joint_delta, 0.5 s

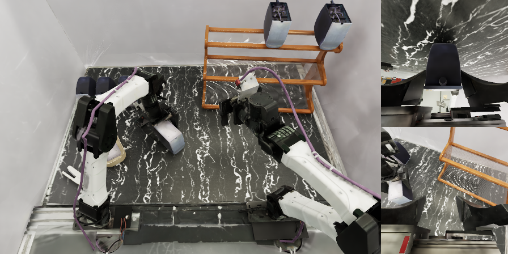R joints 28 56 43 -8 8 2, 310 -166 226, 88 30 -36, 33 -94 2, 86. L joints -26 124 101 -76 13 -65, 303 81 74, -23 -15 -96, 65 -76 -4, 90. Camera -139 -20 849, 51 0 -86, -4 -100 -2

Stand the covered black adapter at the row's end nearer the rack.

R304658804442465483499 L503502508497513511499
